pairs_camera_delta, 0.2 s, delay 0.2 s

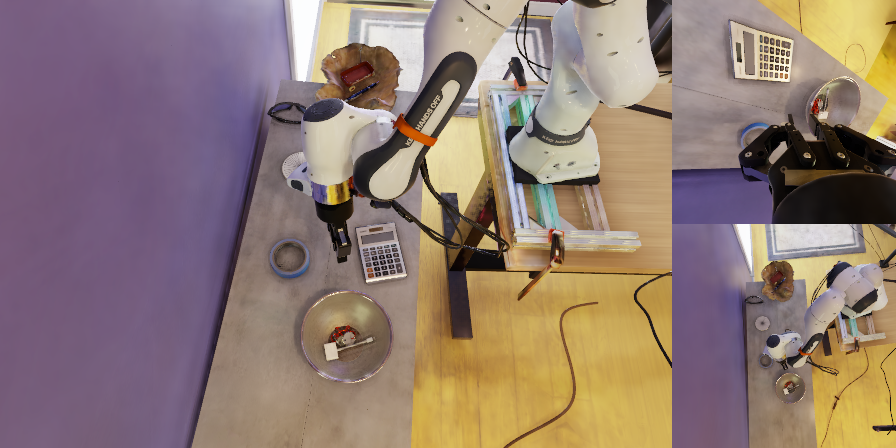R 8 59 1001, 9 73 68, 25 65 -72, 33. Camera 1058, 1 -46 -89

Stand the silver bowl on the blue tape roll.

position x=-8 y=+35 z=-5 rotation rx=-0.5 ry=+1.5 rz=+3.0 grip=-1
